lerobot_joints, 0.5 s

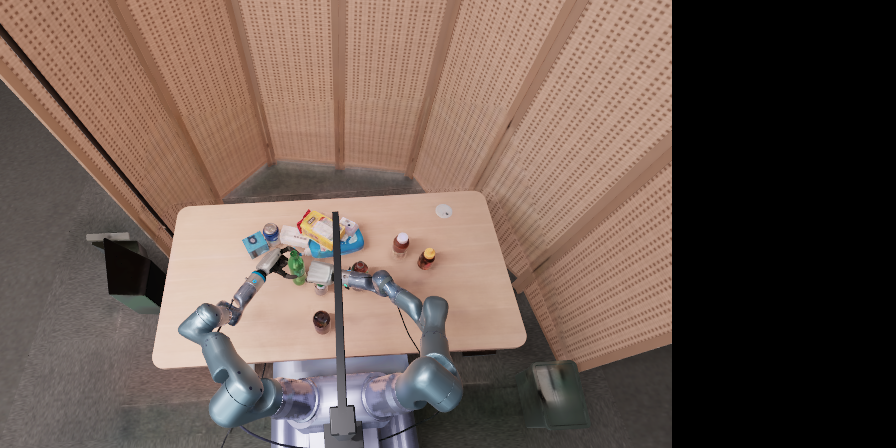R joints 55 -118 59 -46 -31 -26 -118, 437 55 88, -7 0 -100, 11 99 -1, 31, tips -26 95 110, -45 124 133, -46 75 91, -54 66 71, -70 68 55. L joints -51 -95 8 -53 74 54 -60, 482 144 150, -6 -92 -39, 100 -7 0, 82, tips -2 76 133, 10 148 140, 18 75 88, 38 79 89, 57 85 84. Camera -104 -6 1432, 51 -1 -86, -4 -100 -2
{"right_j1.pos": 55.3, "right_j2.pos": -118.3, "right_j3.pos": 58.6, "right_j4.pos": -45.8, "right_j5.pos": -31.2, "right_j6.pos": -26.4, "right_j7.pos": -117.7, "right_grip.pos": 31, "right_thumb_x.pos": -25.7, "right_thumb_y.pos": 94.7, "right_thumb_z.pos": 110.4, "right_index_x.pos": -45.1, "right_index_y.pos": 124.4, "right_index_z.pos": 132.8, "right_middle_x.pos": -45.7, "right_middle_y.pos": 74.7, "right_middle_z.pos": 90.9, "right_ring_x.pos": -54.3, "right_ring_y.pos": 66.4, "right_ring_z.pos": 71.3, "right_little_x.pos": -69.9, "right_little_y.pos": 67.5, "right_little_z.pos": 55.3, "left_j1.pos": -50.8, "left_j2.pos": -94.6, "left_j3.pos": 8.4, "left_j4.pos": -52.8, "left_j5.pos": 73.5, "left_j6.pos": 53.9, "left_j7.pos": -60.5, "left_grip.pos": 82, "left_thumb_x.pos": -2.0, "left_thumb_y.pos": 76.3, "left_thumb_z.pos": 133.3, "left_index_x.pos": 10.0, "left_index_y.pos": 147.5, "left_index_z.pos": 139.9, "left_middle_x.pos": 18.4, "left_middle_y.pos": 75.3, "left_middle_z.pos": 87.9, "left_ring_x.pos": 37.8, "left_ring_y.pos": 79.4, "left_ring_z.pos": 88.7, "left_little_x.pos": 56.6, "left_little_y.pos": 84.9, "left_little_z.pos": 83.6}

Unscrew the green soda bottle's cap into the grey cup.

{"right_j1.pos": 55.4, "right_j2.pos": -119.8, "right_j3.pos": 59.9, "right_j4.pos": -43.8, "right_j5.pos": -31.3, "right_j6.pos": -27.5, "right_j7.pos": -119.7, "right_grip.pos": 42, "right_thumb_x.pos": -26.3, "right_thumb_y.pos": 93.8, "right_thumb_z.pos": 111.7, "right_index_x.pos": -45.3, "right_index_y.pos": 125.9, "right_index_z.pos": 133.0, "right_middle_x.pos": -45.7, "right_middle_y.pos": 74.7, "right_middle_z.pos": 90.9, "right_ring_x.pos": -54.3, "right_ring_y.pos": 66.4, "right_ring_z.pos": 71.3, "right_little_x.pos": -69.9, "right_little_y.pos": 67.5, "right_little_z.pos": 55.3, "left_j1.pos": -50.7, "left_j2.pos": -94.4, "left_j3.pos": 8.5, "left_j4.pos": -53.1, "left_j5.pos": 73.5, "left_j6.pos": 53.6, "left_j7.pos": -60.4, "left_grip.pos": 92, "left_thumb_x.pos": -1.9, "left_thumb_y.pos": 74.9, "left_thumb_z.pos": 134.1, "left_index_x.pos": 9.7, "left_index_y.pos": 149.0, "left_index_z.pos": 139.7, "left_middle_x.pos": 18.4, "left_middle_y.pos": 75.3, "left_middle_z.pos": 87.9, "left_ring_x.pos": 37.8, "left_ring_y.pos": 79.4, "left_ring_z.pos": 88.7, "left_little_x.pos": 56.6, "left_little_y.pos": 84.9, "left_little_z.pos": 83.6}
